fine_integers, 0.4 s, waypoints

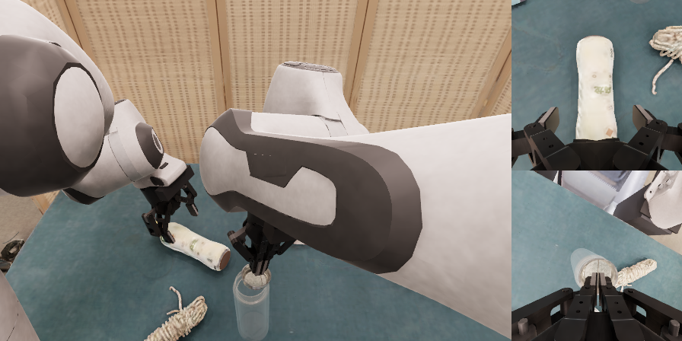R 272 36 255, -19 19 -96, -39 89 25, 2. L 471 228 95, -15 -31 -94, -89 45 0, 85. Camera -37 23 750, 73 4 -68, 3 -100 -2
27168,3614,25484,6328,-29093,-3362,245,47106,22806,9478,14849,-24114,2620,8480

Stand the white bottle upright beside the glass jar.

27363,4534,24233,6361,-29085,-3395,21,46484,21646,5981,14852,-24108,2565,8491
